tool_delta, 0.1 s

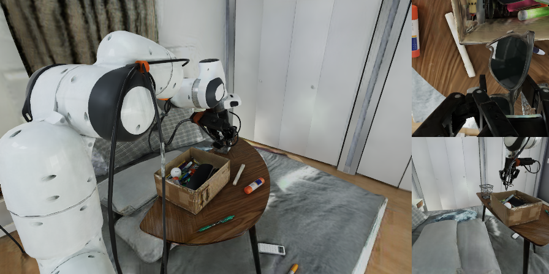R 53 436 799, 13 98 14, -78 1 62, 47. Camera 590, -2 45 89, 100 5 0

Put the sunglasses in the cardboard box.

R549503486497498495461
